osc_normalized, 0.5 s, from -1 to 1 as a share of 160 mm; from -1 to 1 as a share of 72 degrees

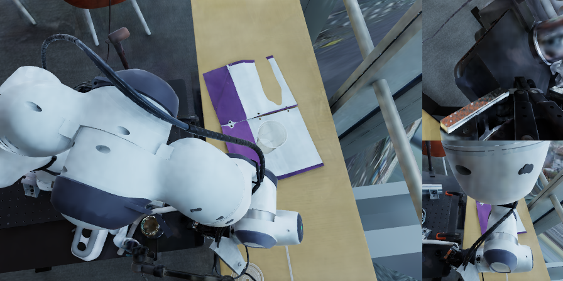R 311 -214 17, -80 10 -59, -45 55 70, 0. Camera 371 -241 913, 3 32 -95, 100 -10 0

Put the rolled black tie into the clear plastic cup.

[-0.004, 0.001, -0.002, 0.000, 0.000, 0.000, 0.99]
